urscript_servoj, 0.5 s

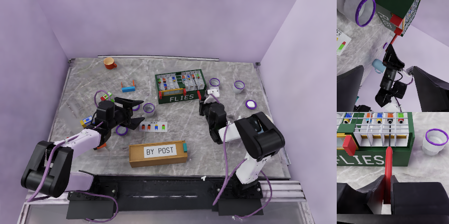R joints 20 101 28 60 10 2, 411 -179 93, 96 18 -21, 18 -98 0, 12. L joints -17 77 28 21 19 -99, 326 116 146, 71 -55 -44, 52 -1 85, 82. Camera -164 16 965, 51 -3 -86, -1 -100 2
servoj([0.3576, 1.7572, 0.4902, 1.0496, 0.1823, 0.0431]) # right
rq_move(221) # right
servoj([-0.2887, 1.3441, 0.4837, 0.3717, 0.3244, -1.7196]) # left
rq_move(16) # left

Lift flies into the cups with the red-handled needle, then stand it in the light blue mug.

servoj([0.3585, 1.7660, 0.5039, 1.0432, 0.1841, 0.0428]) # right
rq_move(255) # right
